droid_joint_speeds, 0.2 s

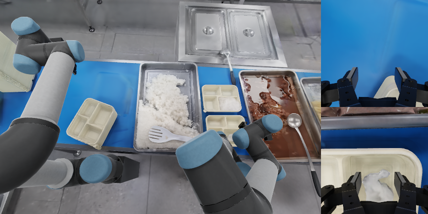R joints -241 -117 160 -133 -90 26, 212 -418 36, 0 0 -100, -100 -5 0, 48. L joints -168 -88 104 -106 -90 1, 453 540 242, 0 0 -100, 18 -98 0, 53. Camera 6 37 944, 37 1 -93, 6 -100 1

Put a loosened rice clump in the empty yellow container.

[-0.02, -0.14, -0.05, 0.19, 0.00, -0.01, 0.44, 0.00, 0.00, 0.00, 0.00, 0.00, 0.00, 0.38]
